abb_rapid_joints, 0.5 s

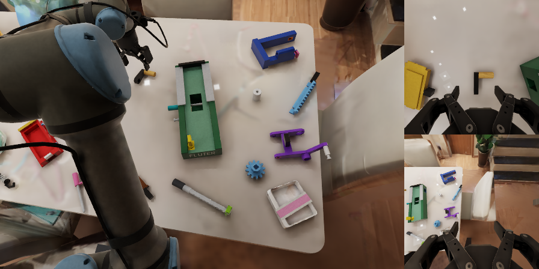R joints -73 -54 -112 -79 83 15, 370 -366 411, 46 -1 -89, 0 -100 1, 88. L joints -70 -128 -77 -68 93 31, 699 420 56, -7 1 -100, -20 -98 1, 87. Camera 84 12 758, 45 15 -88, 16 -98 -8
T_ROB_R: MoveAbsJ [-73.0,-54.0,-111.8,-78.8,82.9,14.7], vmax, fine, tool0;
T_ROB_R: g_MoveTo 87.6;
T_ROB_L: MoveAbsJ [-70.3,-128.5,-77.3,-68.4,93.2,30.8], vmax, fine, tool0;
T_ROB_L: g_MoveTo 87.0;

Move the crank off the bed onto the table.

T_ROB_L: MoveAbsJ [-70.2,-129.8,-79.4,-64.8,93.3,31.4], vmax, fine, tool0;
T_ROB_L: g_MoveTo 34.2;
